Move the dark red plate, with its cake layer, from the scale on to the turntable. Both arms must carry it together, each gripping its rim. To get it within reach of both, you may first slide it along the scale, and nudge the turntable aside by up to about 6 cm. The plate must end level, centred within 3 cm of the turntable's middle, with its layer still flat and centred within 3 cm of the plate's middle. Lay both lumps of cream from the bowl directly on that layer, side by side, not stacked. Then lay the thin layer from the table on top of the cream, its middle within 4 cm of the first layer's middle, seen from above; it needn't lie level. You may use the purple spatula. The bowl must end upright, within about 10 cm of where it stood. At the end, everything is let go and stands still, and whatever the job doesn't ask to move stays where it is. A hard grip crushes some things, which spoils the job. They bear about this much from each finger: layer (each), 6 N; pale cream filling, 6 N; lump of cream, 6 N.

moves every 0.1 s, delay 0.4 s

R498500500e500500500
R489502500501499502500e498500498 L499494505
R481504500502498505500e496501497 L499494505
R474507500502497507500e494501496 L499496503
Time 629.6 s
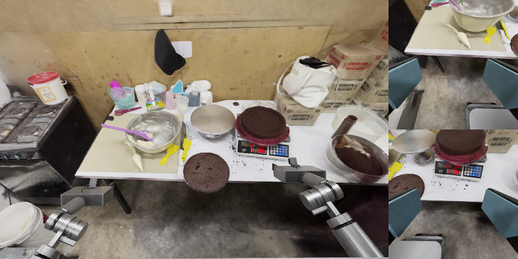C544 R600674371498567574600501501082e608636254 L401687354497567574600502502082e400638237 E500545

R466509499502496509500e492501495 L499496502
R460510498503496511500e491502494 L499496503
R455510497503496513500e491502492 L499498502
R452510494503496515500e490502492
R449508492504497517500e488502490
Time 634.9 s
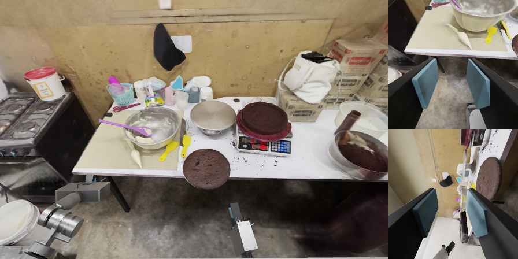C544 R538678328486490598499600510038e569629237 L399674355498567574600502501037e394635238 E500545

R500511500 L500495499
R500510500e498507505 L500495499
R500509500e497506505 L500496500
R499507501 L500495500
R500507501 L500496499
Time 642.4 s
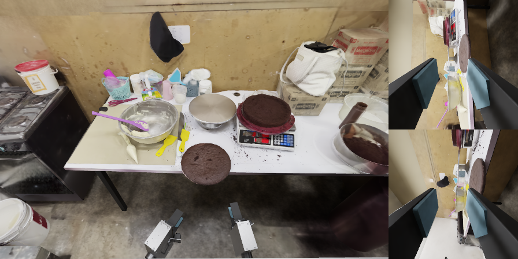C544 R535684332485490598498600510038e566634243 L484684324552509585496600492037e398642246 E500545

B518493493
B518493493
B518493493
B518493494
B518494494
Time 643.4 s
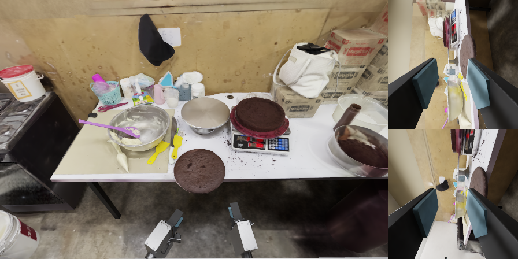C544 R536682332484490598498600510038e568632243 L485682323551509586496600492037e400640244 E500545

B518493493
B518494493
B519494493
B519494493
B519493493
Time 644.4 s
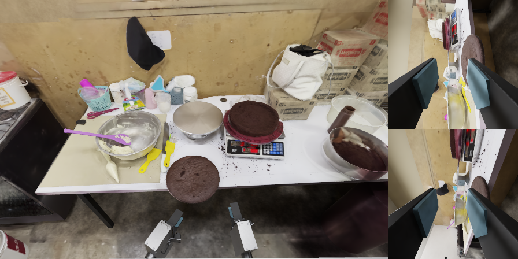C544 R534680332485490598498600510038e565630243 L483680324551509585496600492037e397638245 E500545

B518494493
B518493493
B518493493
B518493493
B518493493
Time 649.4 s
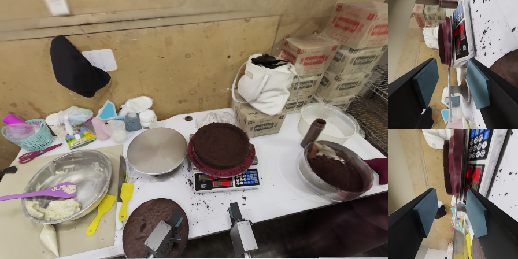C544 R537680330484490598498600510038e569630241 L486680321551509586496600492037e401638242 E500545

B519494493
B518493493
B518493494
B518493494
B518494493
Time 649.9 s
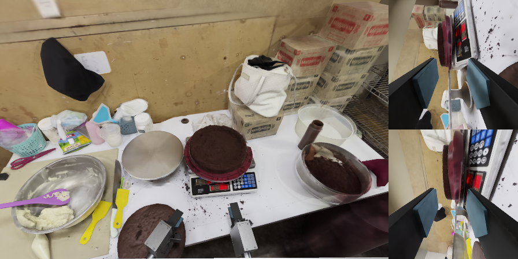C543 R539676333485490598498600510038e569626244 L487677326552509585496600492037e402634247 E500545

B518494493
B518494493
B518494493
B519494493
B519494493
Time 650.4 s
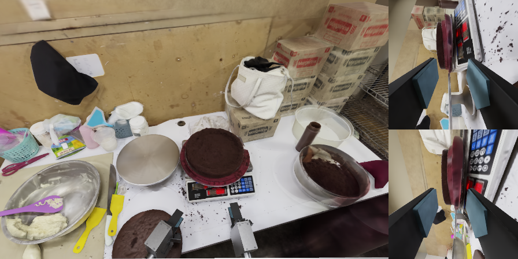C544 R537681330485490598498600510038e568631241 L486681322551509585496600492037e401638243 E500545

B519493493
B518493493
B518493493
B518494494
B518494494
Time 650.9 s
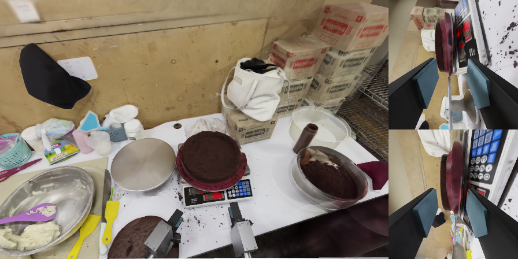C544 R536682329485490598498600510038e567632240 L485682321551509585496600492037e399640242 E500545

B514495495
B509497497
hold
hold
hold
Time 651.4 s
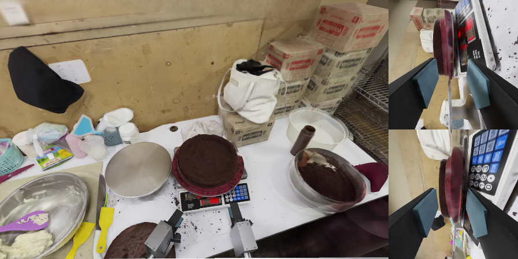C544 R536680332485490598498600510038e568631242 L485681323551509585496600492037e399638244 E500545

hold
R498501506497497499500
R497502512494494498500
R503500506497496499500
R502500507497496499500
R497501512494494498500
R500500512494494498500
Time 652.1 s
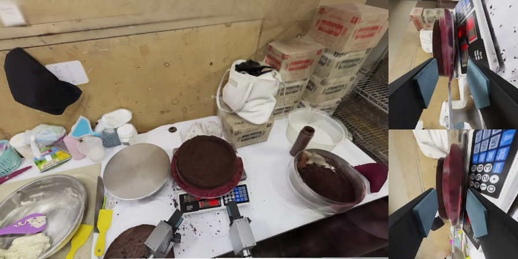C544 R534679333479495598499600505038e574631238 L484679322551509586496600492037e399636242 E500545

R500500509496495499500e521503503
R500501508498497499500e514502508
R498501509498497499500
R498500509498498500500
R498500508499498500500
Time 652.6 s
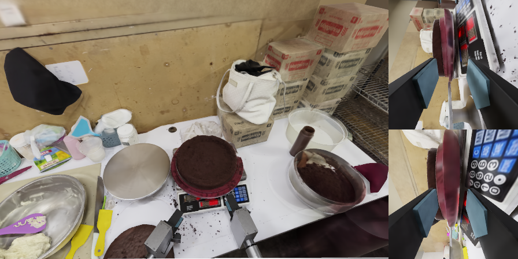C544 R534680337471504596501600496038e586633234 L484679322551509586496600492037e399636242 E500545

R498501507499498499500
R498500506499499499500
R499500505499499500500
R499500504
R499500504
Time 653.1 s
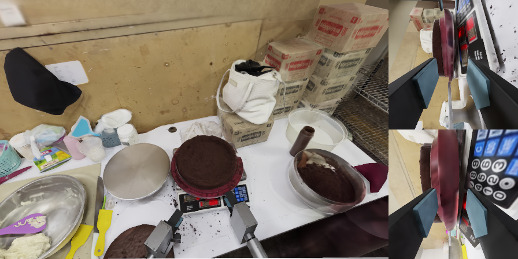C544 R532680341466507594503600493038e589634237 L484679322551509586496600492037e399636242 E500545

R498501504
R498500504e504500507
R499500504e505500507
R500500503
R499500503
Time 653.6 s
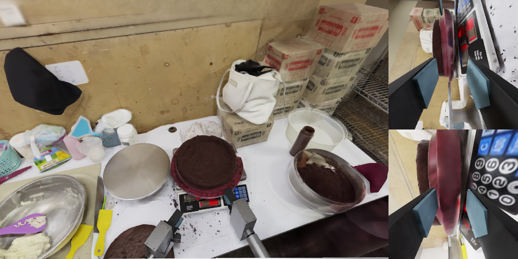C544 R531680344466508594503600493038e590634239 L484679322551509586496600492037e399636242 E500545

R499501503
R499501503
R499500503
R499500503
R499500503
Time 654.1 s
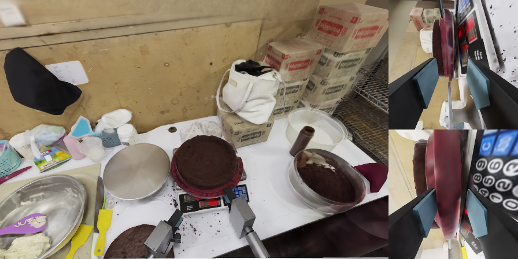C544 R531680346466508594503600493038e590634242 L484679322551509586496600492037e399636242 E500545

R499500503
R499500503
R499500502
R499501501
Re504500503
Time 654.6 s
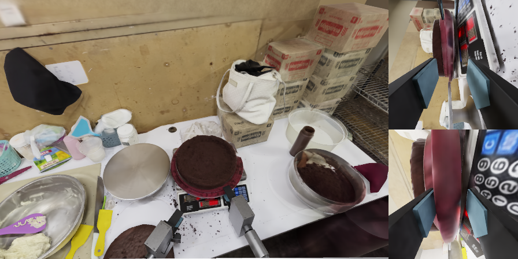C544 R531680347466508594503600493038e589633244 L484679322551509586496600492037e399636242 E500545

Re505500503
hold
hold
R500500500499499500479
R500500500499499500479
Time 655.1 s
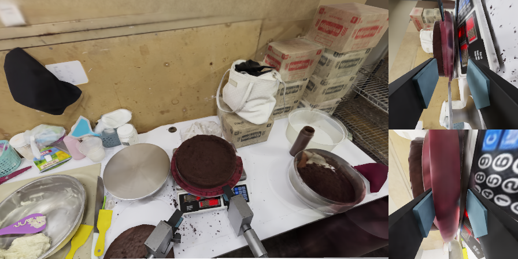C544 R530681347466508594503600492038e589633245 L484679322551509586496600492037e399636242 E500545

R501500500500500500491
R500500500500500501493
R500501500499500500493
R500500500499500500493
R501500495
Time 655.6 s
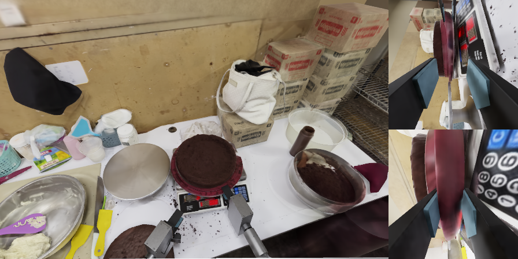C544 R530680348465508593504600493025e590633245 L484679322551509586496600492037e399636242 E500545

R503501490
R504501489
R503501491
R503501492
R502501492
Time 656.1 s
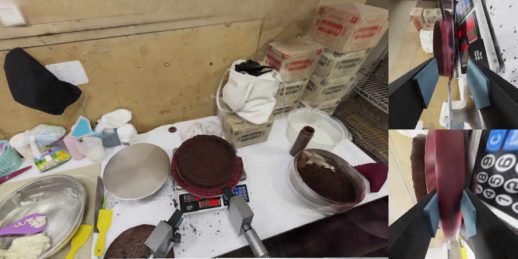C544 R530679346465508593504600493025e590633244 L484679322551509586496600492037e399636242 E500545

R502501492
R502501493
R502501493
R502501494
R502501495
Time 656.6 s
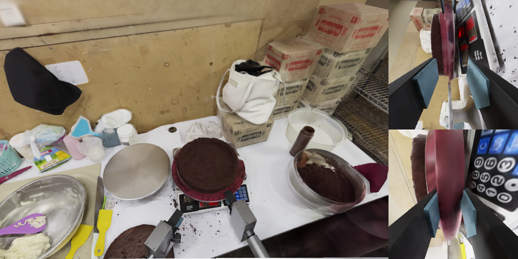C544 R531680342465508593505600493025e593634240 L484679322551509586496600492037e399636242 E500545

R501500497
R501501496
R501501496
R501500497
R501500497
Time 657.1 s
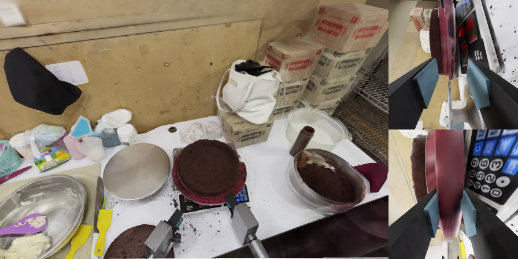C544 R532680339465508593505600493025e594634237 L484679322551509586496600492037e399636242 E500545

R501501497
R501501497
R501500497
R501500497
R501501497
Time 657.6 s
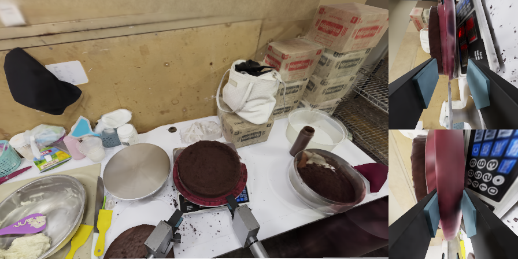C544 R533680337465508593504600493025e595634236 L484679322551509586496600492037e399636242 E500545

R501501497
R501500497
R501500497
R501501497e504500502
R501501498e504500503
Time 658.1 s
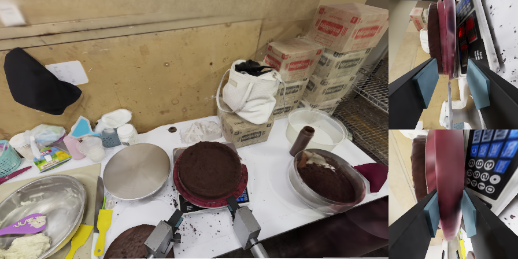C544 R533680336465508593504600493025e595634235 L484679322551509586496600492037e399636242 E500545

hold
hold
hold
hold
L503500505
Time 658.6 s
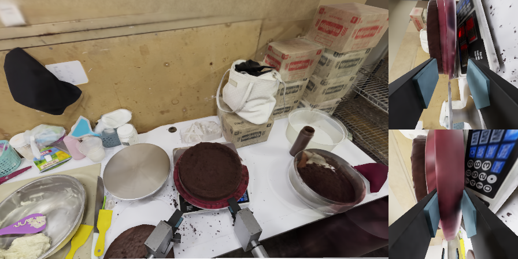C544 R534680335465508593504600493025e597634235 L484679322551509586496600492037e400636243 E500545

L506500510
L505501509
L505500510
L506500511e510500503
L507499512e511500503
L505500511
L505500508
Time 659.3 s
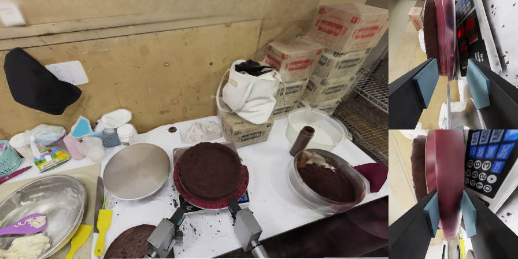C544 R534680335465508593504600493025e597634235 L487680325551510585496600491037e402636245 E500545

L504500507
L504500507
L504500507
L504500507
L503500506
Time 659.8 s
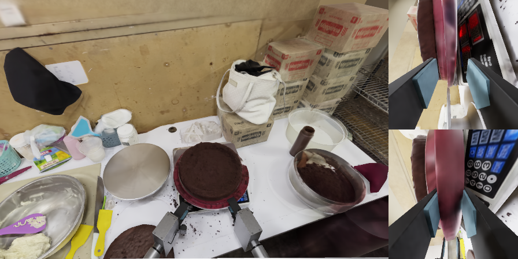C544 R534680335465508593504600493025e597634235 L489680330551510585496600491037e406636248 E500545

L503500505
L503500505
L503500505
L502500504
L502500503
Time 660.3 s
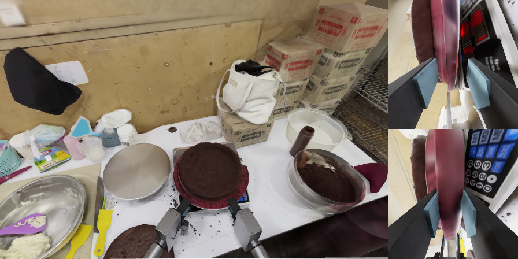C544 R534680335465508593504600493025e597634235 L491680333551510585496600491037e408636250 E500545

L502500503
L502500503
L501500503
L501500503
L501500502
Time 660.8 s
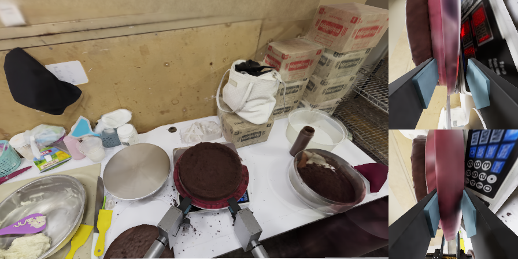C544 R534680335465508593504600493025e597634235 L493680335551510585496600491037e410635252 E500545

L501500502
L501500503501501500500
L502500503
L502500503
L502500502
